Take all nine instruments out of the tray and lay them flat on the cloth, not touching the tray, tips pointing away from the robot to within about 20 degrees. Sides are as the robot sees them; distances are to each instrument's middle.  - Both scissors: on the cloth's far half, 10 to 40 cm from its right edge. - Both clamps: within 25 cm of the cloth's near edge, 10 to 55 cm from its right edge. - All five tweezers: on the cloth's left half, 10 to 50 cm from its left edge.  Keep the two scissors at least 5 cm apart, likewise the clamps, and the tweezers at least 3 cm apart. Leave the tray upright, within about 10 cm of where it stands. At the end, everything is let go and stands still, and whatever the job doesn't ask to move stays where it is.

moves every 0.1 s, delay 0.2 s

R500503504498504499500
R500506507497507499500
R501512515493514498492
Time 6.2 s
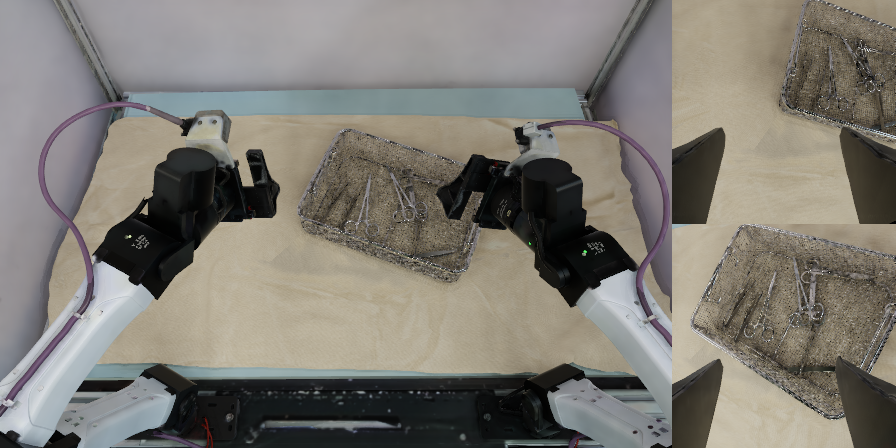C559 R554674374470543585592538513083 L468667373524544587596477484084

R502514521491520497492
R504512526490526497489
R506506529492529498494
R508503529493531500491
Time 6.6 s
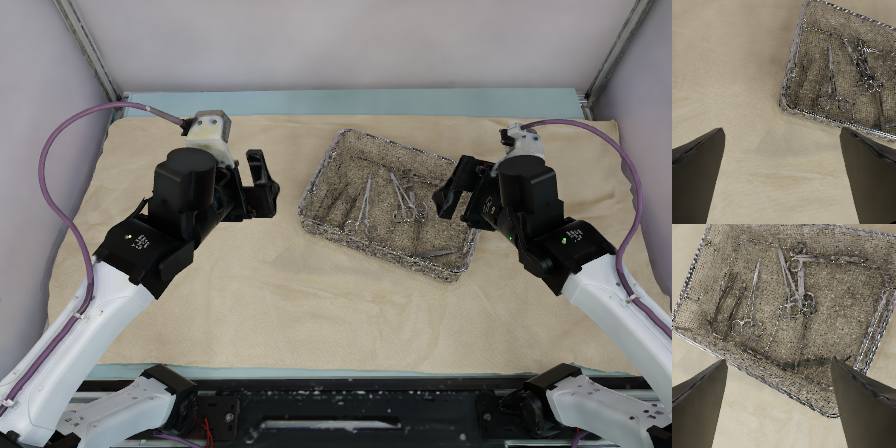C559 R552683377482554582594534498075 L468667373524544587596477484084

R509504529493532500495
R509506528492532501491
R508507526492531501494
R509509524491531502491
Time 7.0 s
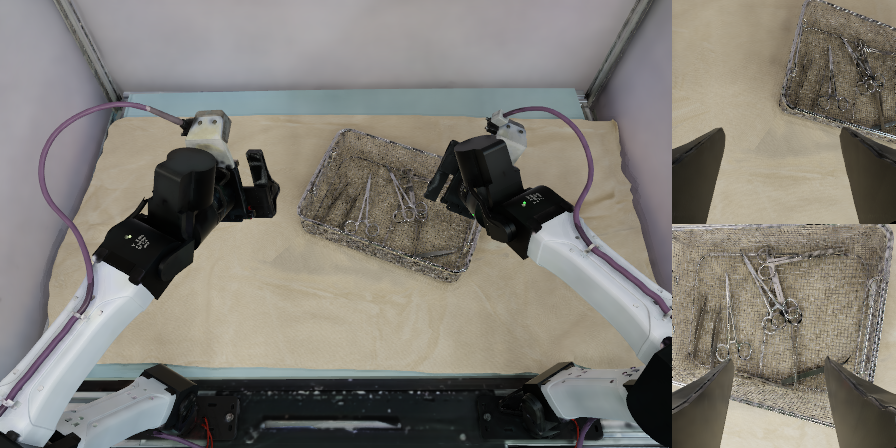C559 R552688386503563577590531471065 L468667373524544587596477484084

R509509522491531502495
R509510522491531503491
R509511521491531503494
R510512519491531504491
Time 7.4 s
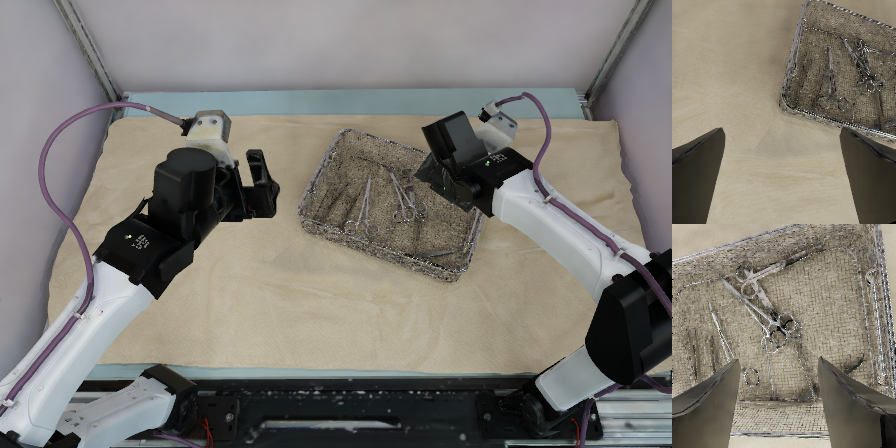C559 R551693394519572566579529446056 L468667373524544587596477484084

R512513519491531504495
R515513518491532505491
R515513517491531505494
R514514516490531506491
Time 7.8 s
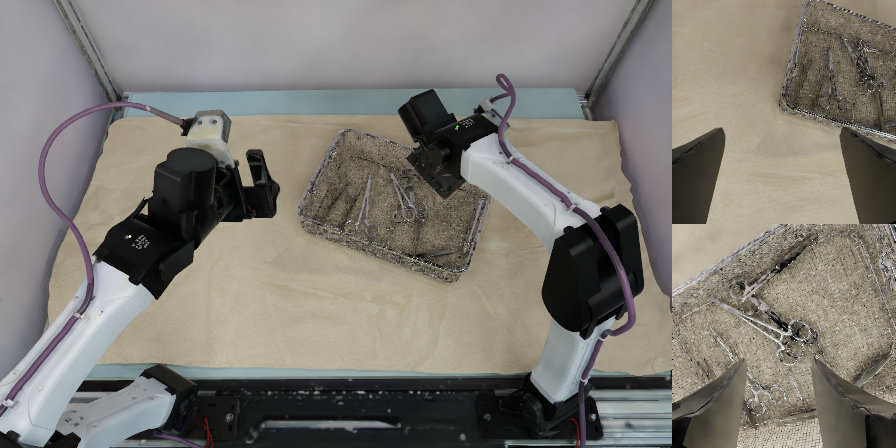C559 R549699401529580553560527425046 L468667373524544587596477484084

R512515515490530507495
R510510506492522505500
R509510502492520505495
R508508500493518505495
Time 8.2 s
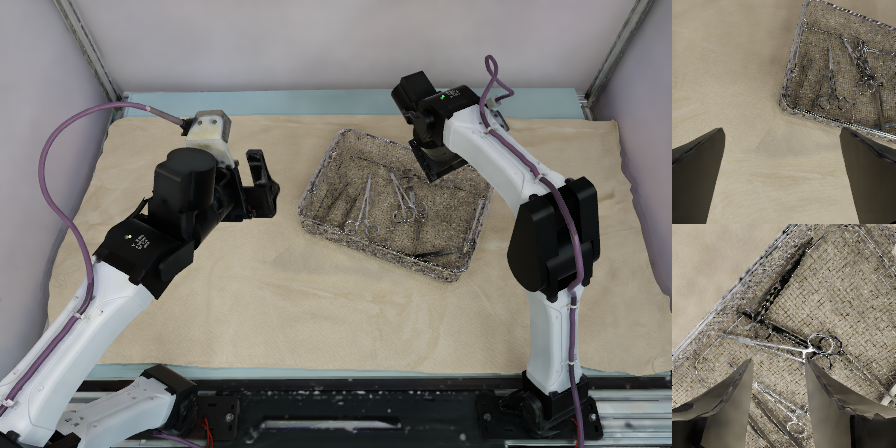C559 R550704410535585539536526410038 L468667373524544587596477484084

R506505505494518506500
R508506503495514504500
R509506500494513503495
R508504497495511502495
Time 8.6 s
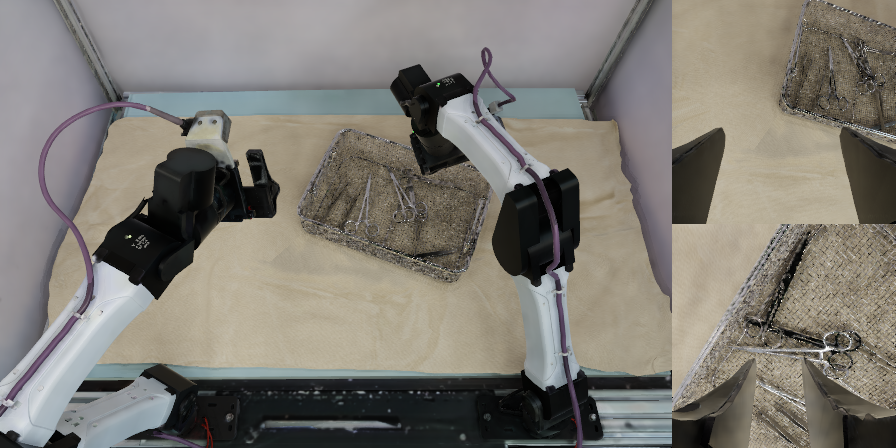C559 R550707413534589531521525405033 L468667373524544587596477484084

R507502501496511502500
R507504501496511502500
R508505501495511502500
R509504499495510502500
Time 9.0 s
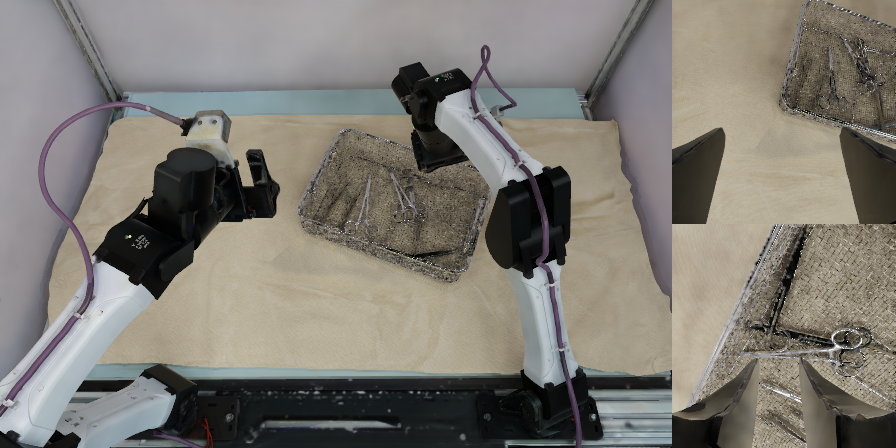C559 R549708414533590527512524404029 L468667373524544587596477484084

R509503498495508501500
R509501495496506500500
R508499495496504499500
R508499494497503499500
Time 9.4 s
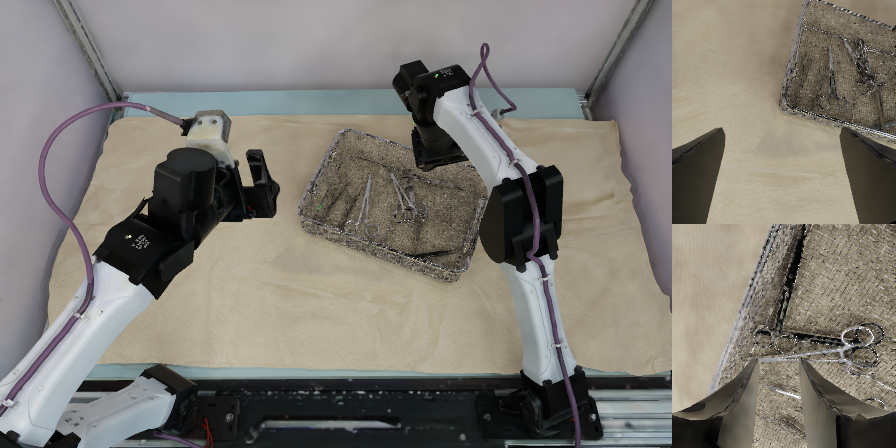C559 R549710416532592523505523403029 L468667373524544587596477484084

R508499494497503499500
R509499495497502499500
R509499495497502498500
R508499495497502498500
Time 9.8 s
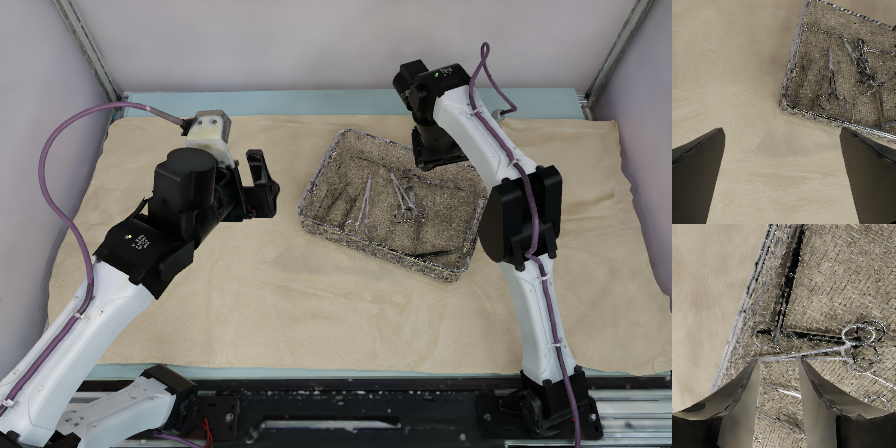C559 R549710416532592522504522403029 L468667373524544587596477484084

R506499496
R503499498
hold
hold
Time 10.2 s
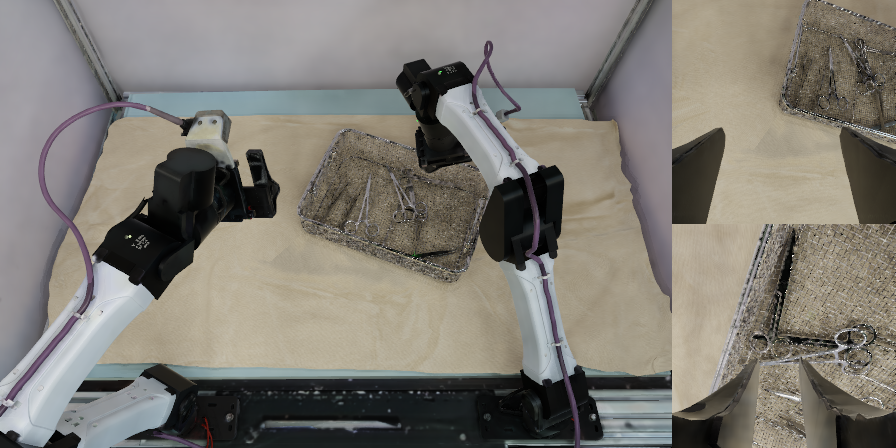C559 R551710414533592519502520402029 L468667373524544587596477484084

hold
R500500502
R500499502
R501499502
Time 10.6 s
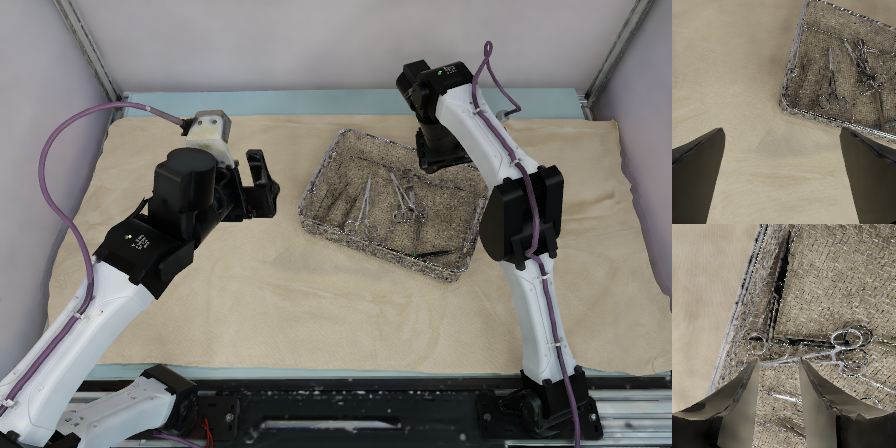C559 R551710414533592518502519402029 L468667373524544587596477484084

hold
hold
hold
R500506503
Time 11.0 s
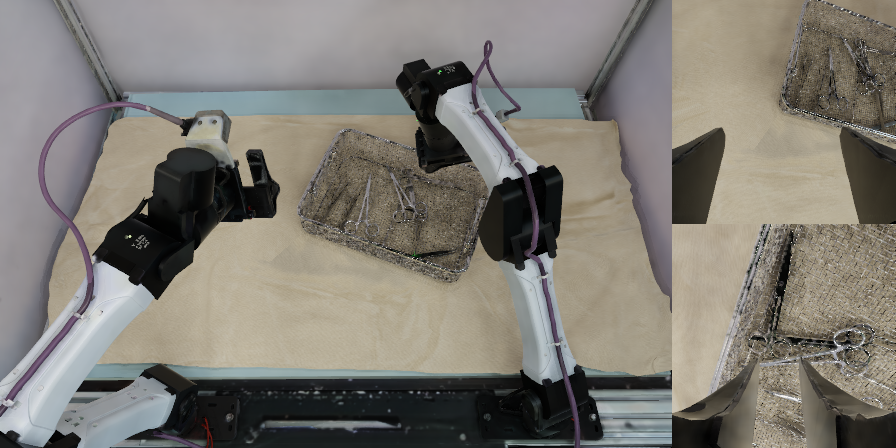C559 R551710414533592519502519402029 L468667373524544587596477484084

R499513506
R500527510500501500500
R500537512500502500500
R501542512501503500500
R501534509
R500527508
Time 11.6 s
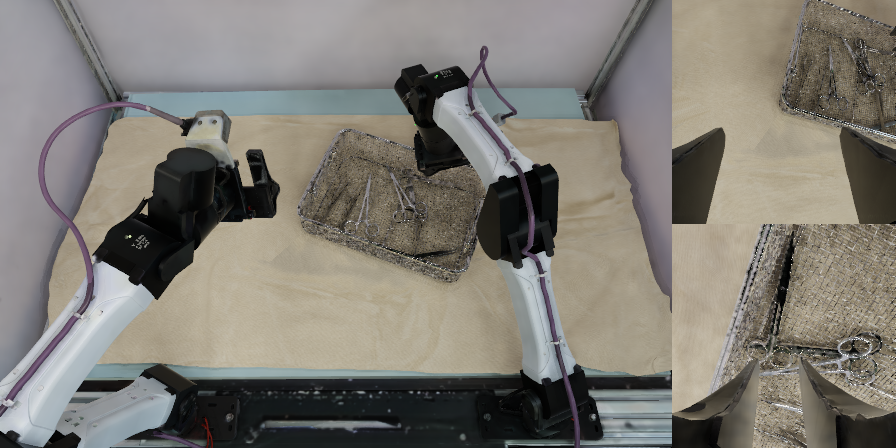C559 R552717416534592517501518402029 L468667373524544587596477484084

R500521509502502501500
R500520507
R501521504
R501520502
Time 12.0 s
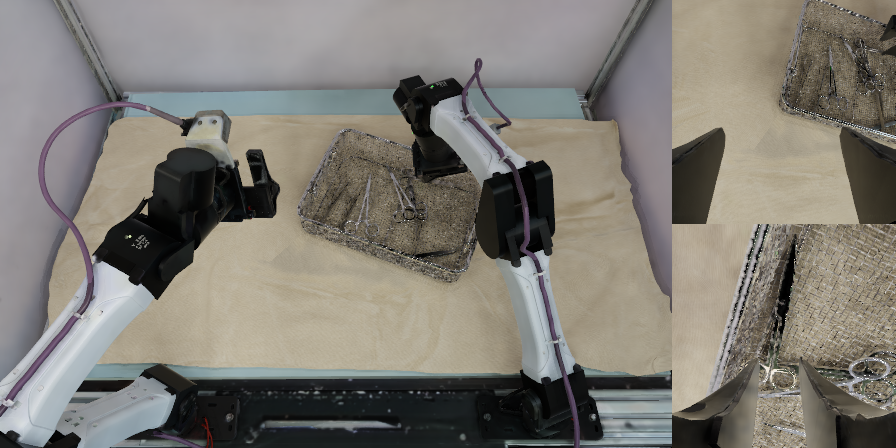C559 R551723418534592518499519402029 L468667373524544587596477484084

R501518500
R500516501
R501517500
R501516500
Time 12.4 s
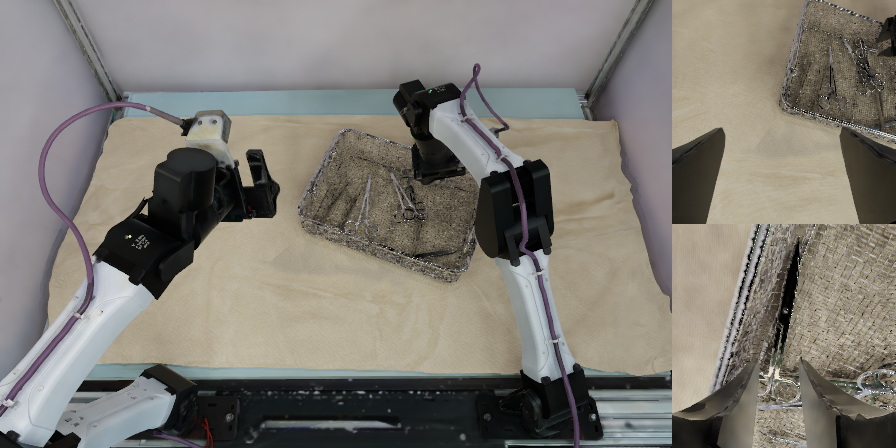C559 R552726418534592517499519402029 L468667373524544587596477484084

R501517499
R501516499
R501516499
R500513500
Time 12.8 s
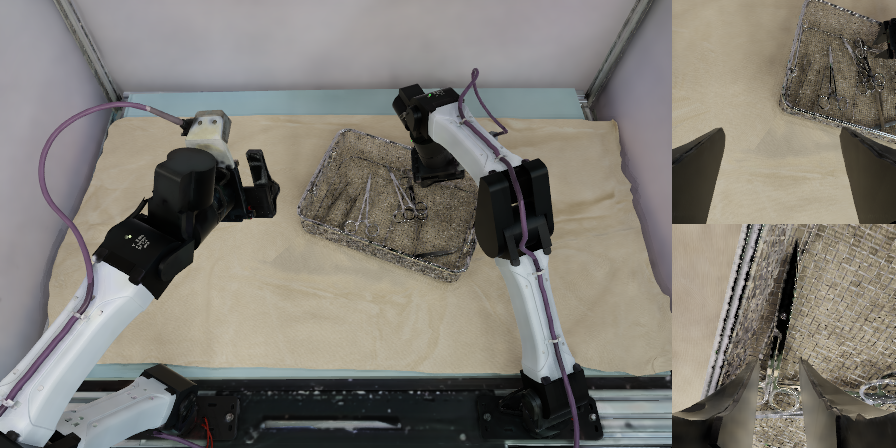C559 R552729418534592517499519402029 L468667373524544587596477484084

R501511499
R501509499
R501509499
R500509499
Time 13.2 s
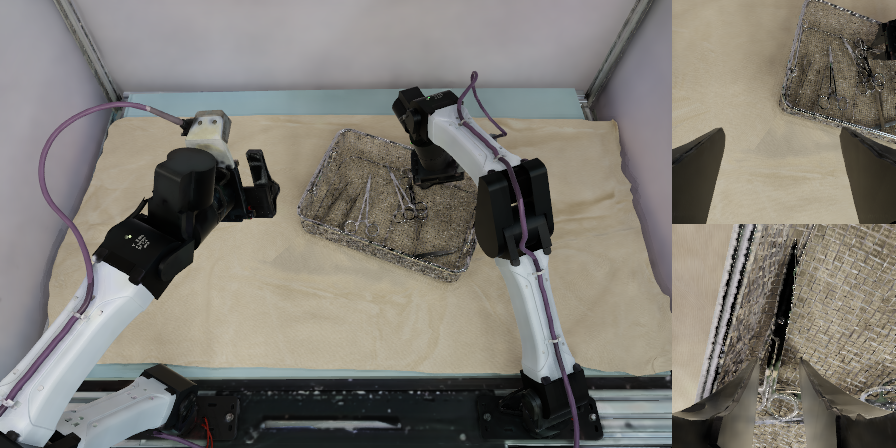C559 R552730418534592517499519402029 L468667373524544587596477484084

R500509499
R501509499
R501509499
R501509499
R500509499
R500509499
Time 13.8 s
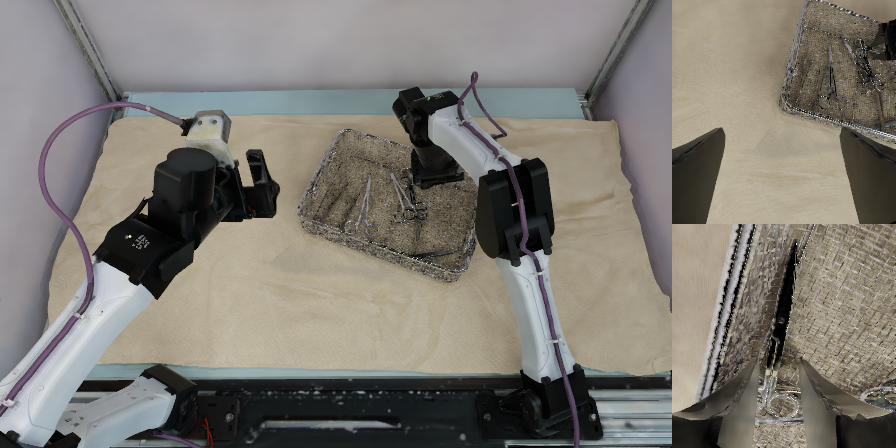C559 R552730418534592518499519402029 L468667373524544587596477484084

R500509499
R501509500
R501507499
R500506499
R500506499500501499471
R501506500500501499471
R501505499499501499481
R501505498499500499489
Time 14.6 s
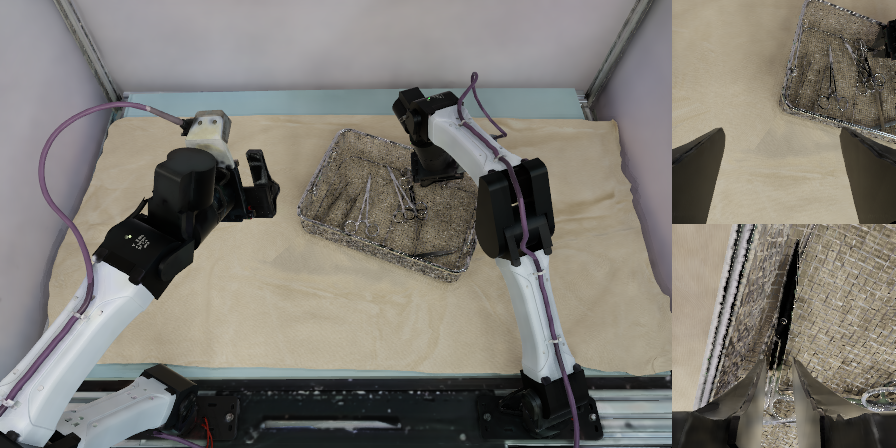C559 R552730418534592518498520402011 L468667373524544587596477484084

R501505498499500499489
R500505498499500499489
R499499498499499500490
R497494498500498500490
R495481497501496500490
R492468497503494501490
R491448494504494502490
R491429492506494502490
R492429493506495502490
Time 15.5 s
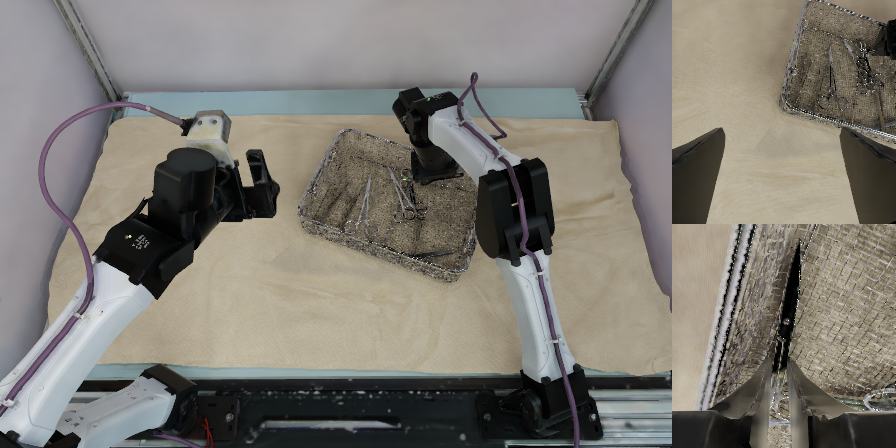C559 R552730418534592518498520402011 L468667373524544587596477484084

R492424491506495502490
R494428486504496502490
R496442485503496501490
R497453487503496501490
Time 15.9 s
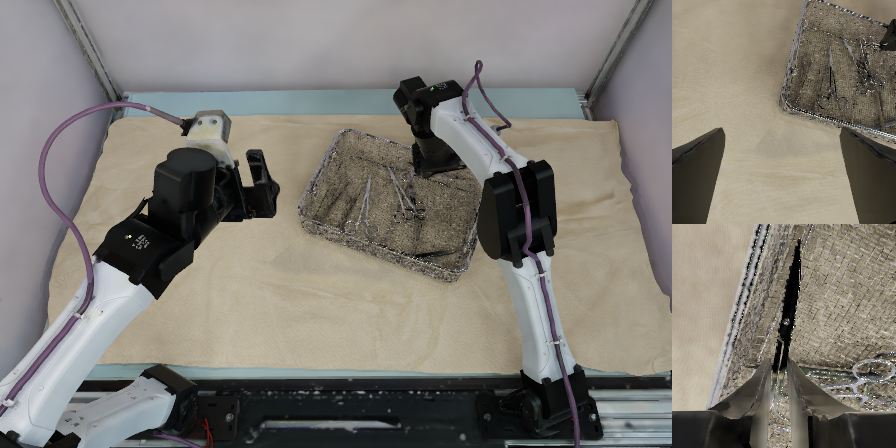C559 R551719417534592519499521402011 L468667373524544587596477484084

R496460491504496501490
R495463494504496501490
R495465495504496502490
R494465496505497502490
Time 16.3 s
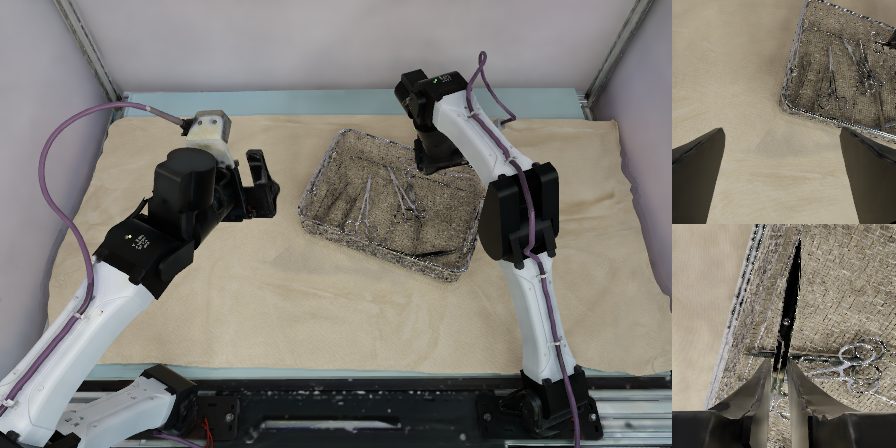C559 R552716415535592517500519402011 L468667373524544587596477484084

R494466498506497502490
R495471500505498502490
R498481501504499501490
R501495501
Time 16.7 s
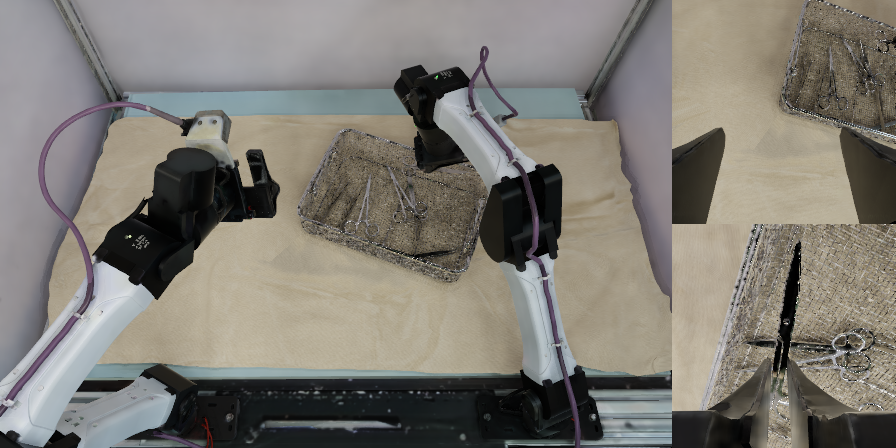C559 R550709414533592521502522402011 L468667373524544587596477484084

R502508500
R502511499
R502511499
R502511499
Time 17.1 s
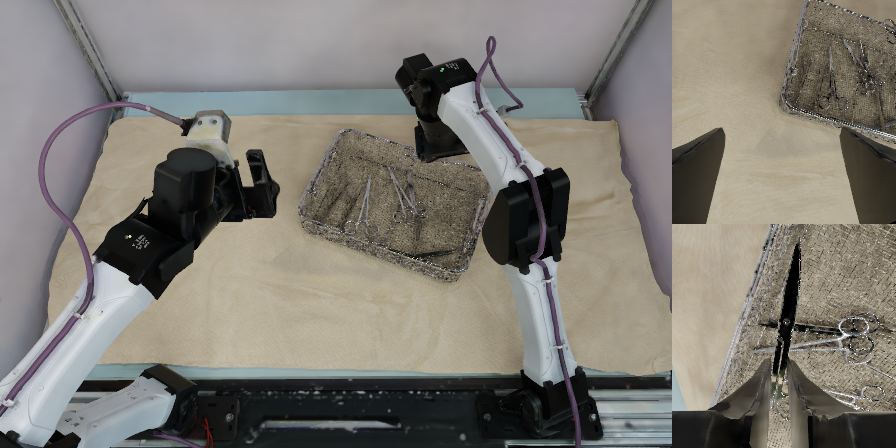C559 R550705414532592524502525403011 L468667373524544587596477484084

R501510500
R500508501
R500506501
R499506501
R499506501
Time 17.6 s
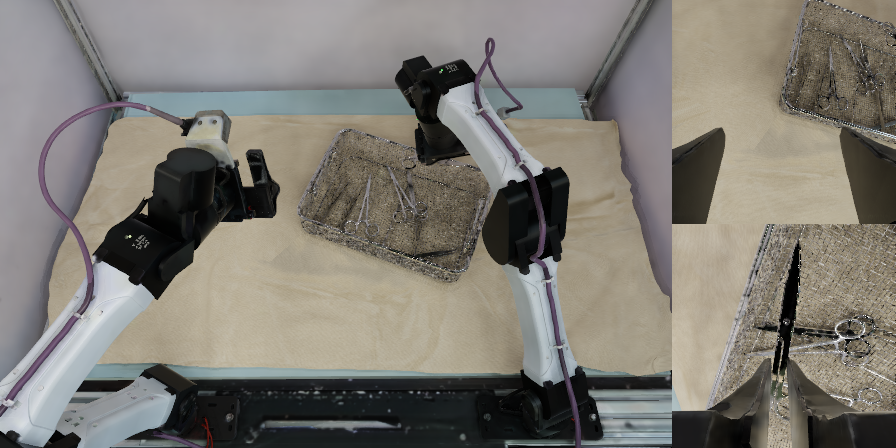C559 R550706414533592523503524403011 L468667373524544587596477484084

R500505501
R500505501
R500504501
hold
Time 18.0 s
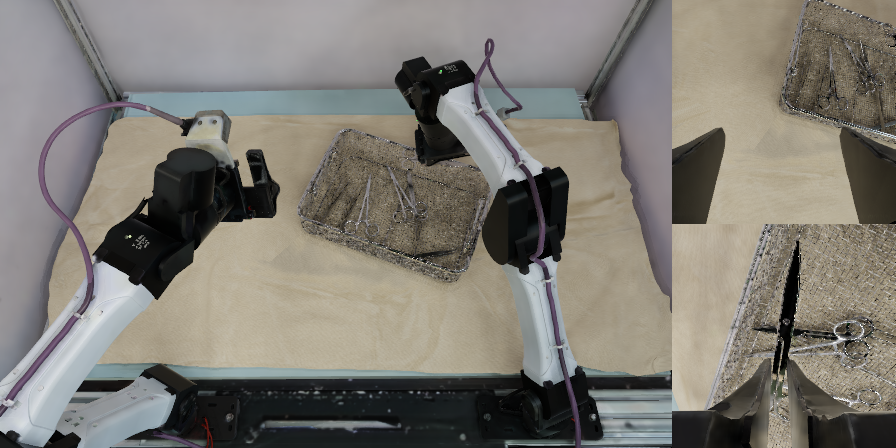C559 R550707413533592522503523403011 L468667373524544587596477484084

hold
hold
hold
R499498501
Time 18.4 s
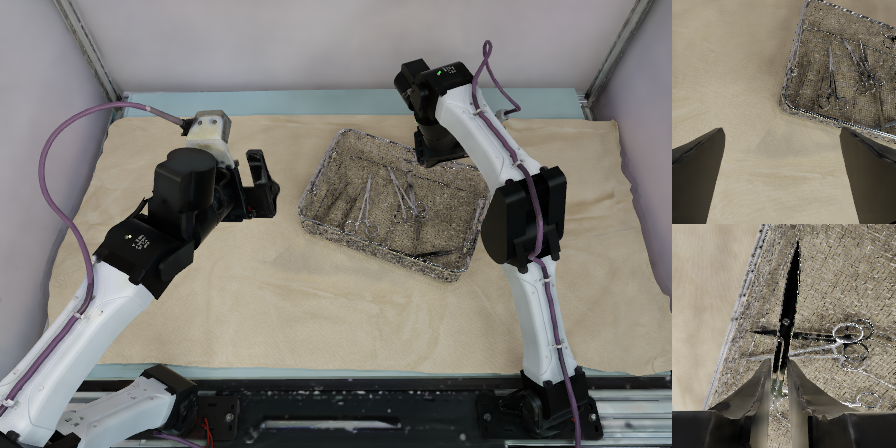C559 R550708413533592522503522402011 L468667373524544587596477484084

R500498501
hold
R500498501
R499498501
R499498501
R506498502500496500490 L502503502499501501500
R514498503499492500490 L504505504498502502500
R526498505498484499490 L509511509495503504494
R539497507496478498490 L513515512493505506494
R547489509497474498490 L517515515492507508491
R546480512500470499490 L519510517493508508495
R542477510501468500490 L520506518494508508491
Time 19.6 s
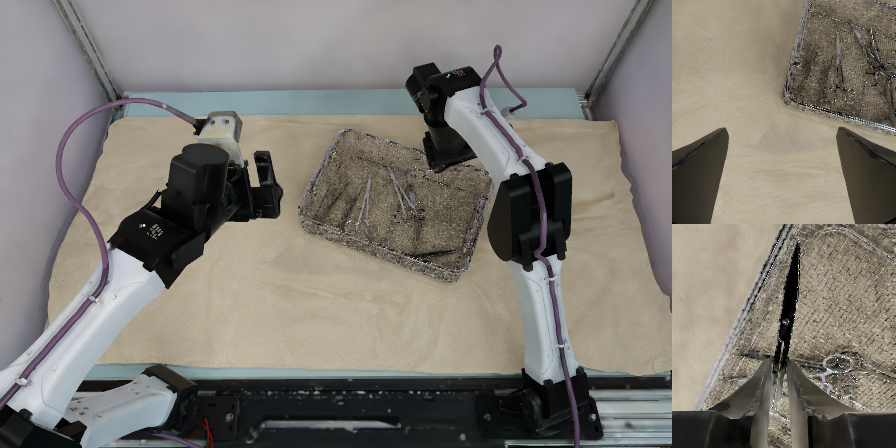C559 R560713415535592519517514402011 L471675376523553582597481485077

R539478509501466500490 L521507518494508508494
R538481511501465500490 L522509516493509508491
R538483511501465499490 L523510515493509509495
R539484511501465498490 L522510515493509509492
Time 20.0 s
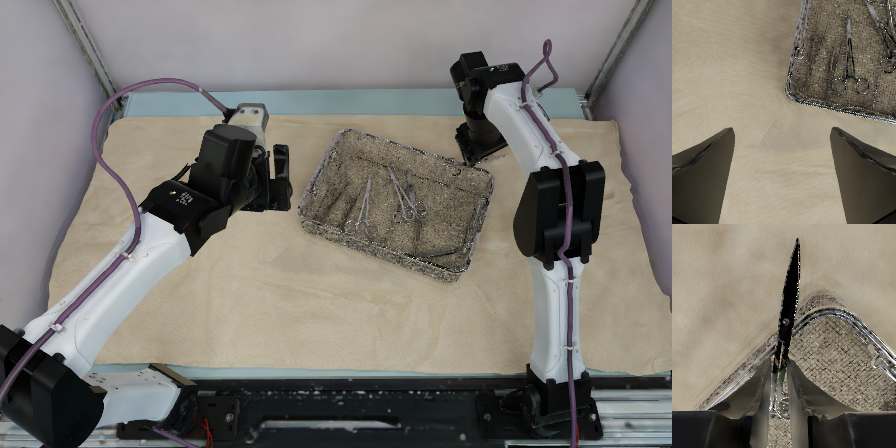C559 R575711418531592524542510410011 L475681382522563575597488481068

R538483511502464498490 L522511515493509509495
R538481512503464498490 L522512515493509509492
R539481512504464498490 L522512515493508510495
R539481513504464498490 L522512515492508510492
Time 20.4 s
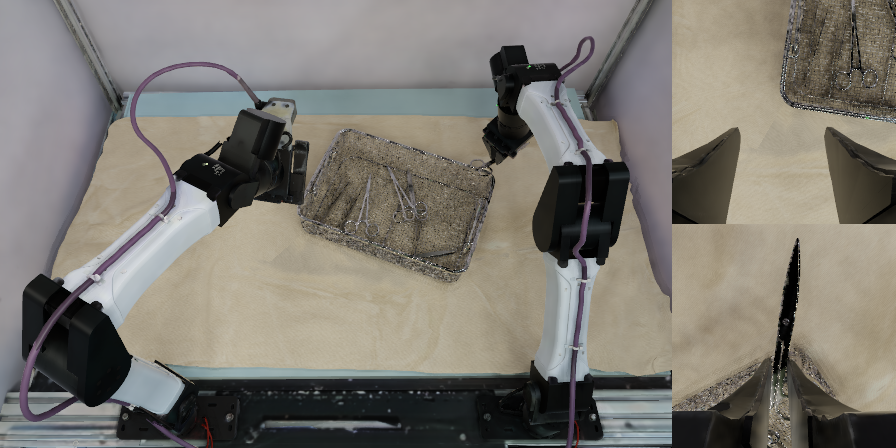C559 R589711420527592528565504424011 L481687388520571567597495476060

R539481514505464497490 L522512515492508510494
R538481515506464497490 L520513515492507511491
R538480519508464497490 L519515513492507511495
R539482522509464498490 L518515512492507511493
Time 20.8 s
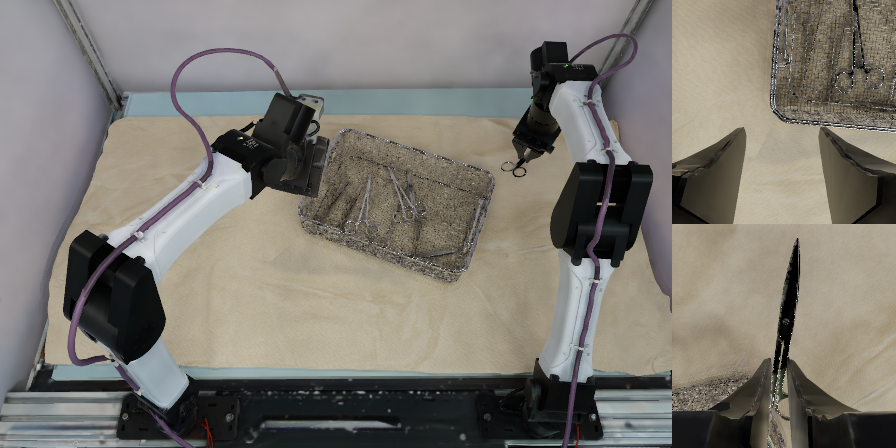C559 R603711420521593531584499445011 L487693394517579559596501470050

R540486524509464498490 L517515512493506511495
R539498523507464498490 L515513512493505512492
R538509521505464499490 L514513511493505512495
R530521519503467500490 L513512510493505512492
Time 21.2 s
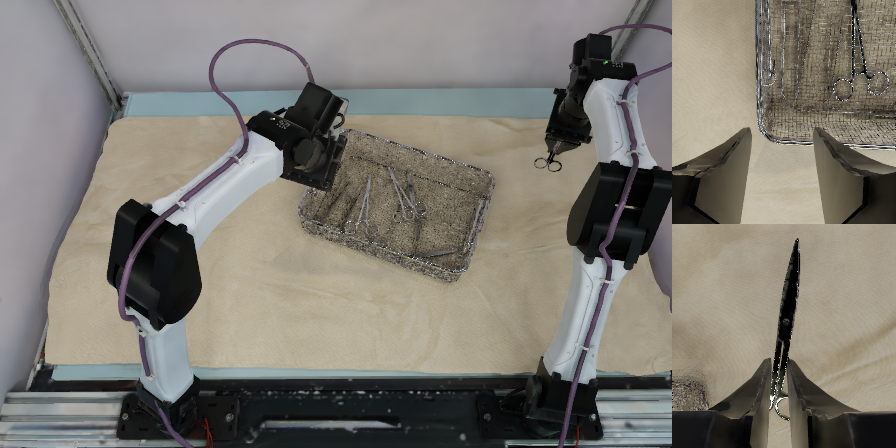C559 R617708424515591539595497470011 L493700399513585551594506465042

R525527517503471502490 L511513509493504512494
R519530514502474503490 L510512507494504512500
R510533513502480504490 L509512507494504512495
R505534514502485505490 L509512505494504513500
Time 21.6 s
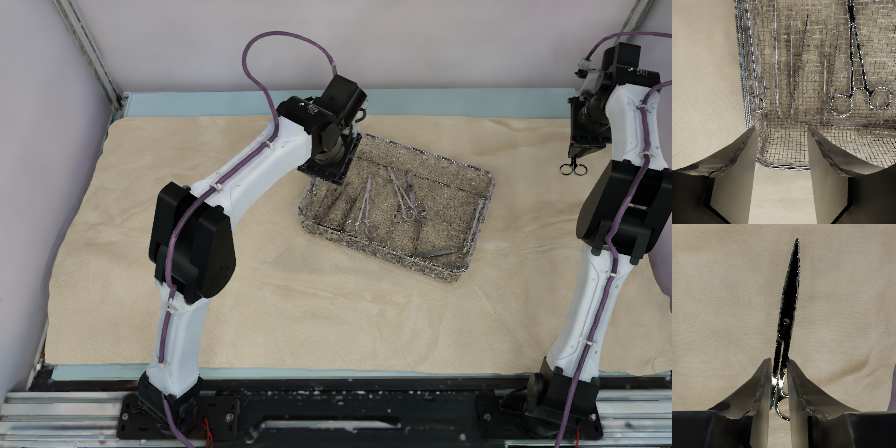C559 R628718425506593537600496494011 L499705404507589545592511462035

R500525512502489505490 L506508503495503511500
R498518514504492504490 L502506499495502509500
R499510514505494504490 L498504495495502508500
R499501513506496504490 L497499496497502507500
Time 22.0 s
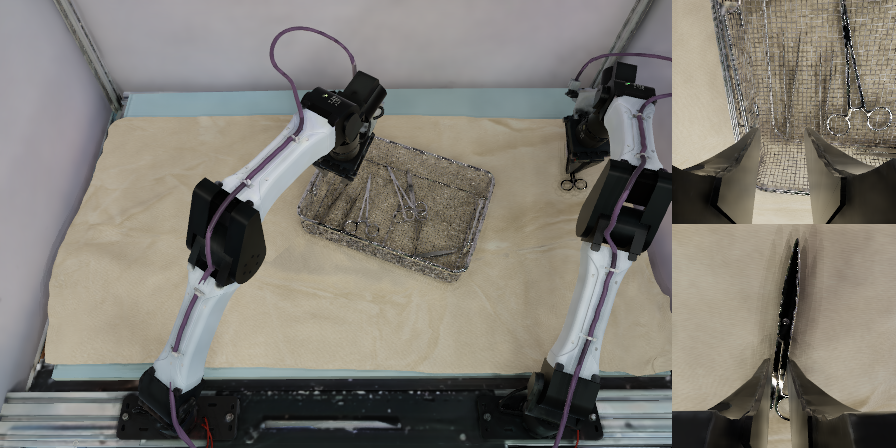C559 R629731425501595532600498504011 L503709407502591540590516459031

R499499514507496504490 L498498497498502506500
R498499513506497504516 L497499495499502505500
R498499511506497504516 L498498495499502504500
R498499511506497504515 L498498495500502504500
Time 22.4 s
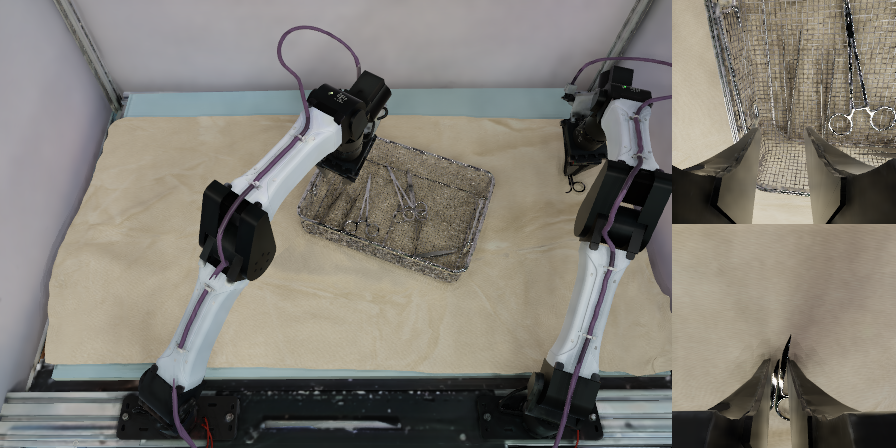C559 R630731426500595532600498505011 L502710408499592538589518459031

R498497511506497504500 L498498495500502503500
R498497511506497504500 L499498496500502503500
R498497510506497504500 L499498498
R498497510506497503500 L498498499
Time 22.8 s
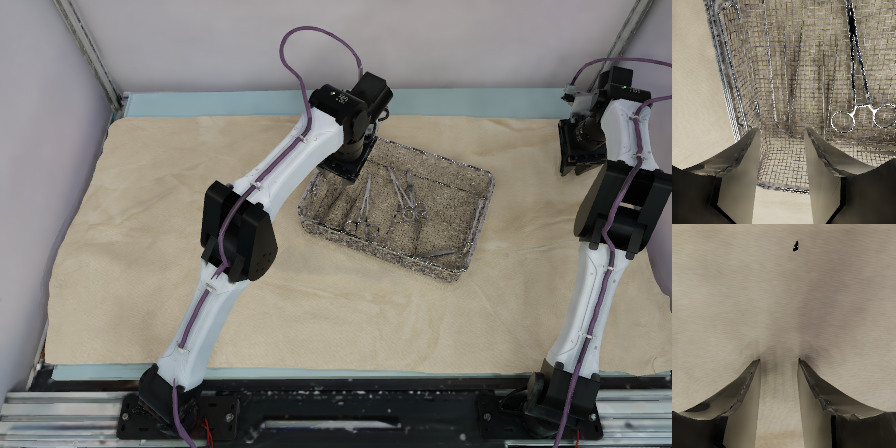C559 R629732426500595532600498505026 L503710407498592538588519457031

R500489510506498502500 L498498500
R501482509506499500500 L500498502
R501468506507500499500 L501498502
R501458505508500498500 L501498502
